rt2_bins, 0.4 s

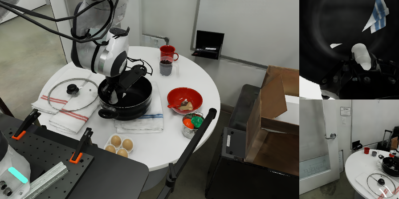R 538 -5 61, 3 19 -98, -98 18 1, 38. Camera -128 -437 753, 69 25 -68, 35 -94 1

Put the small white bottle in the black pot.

0 128 128 128 128 128 128 253
